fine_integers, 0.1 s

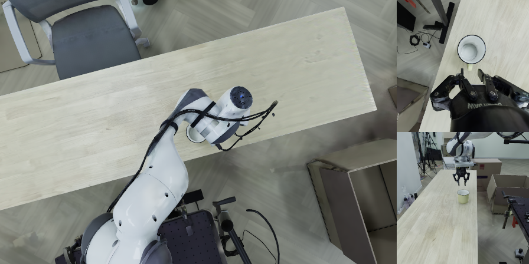R 500 -483 120, -7 21 -97, 96 29 0, 44. Camera 441 -403 1097, 4 -2 -100, -30 -95 0
50028,-48339,12006,-17633,-23690,-1973,4371

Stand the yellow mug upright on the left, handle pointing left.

50119,-48272,11848,-17633,-23685,-1973,4426
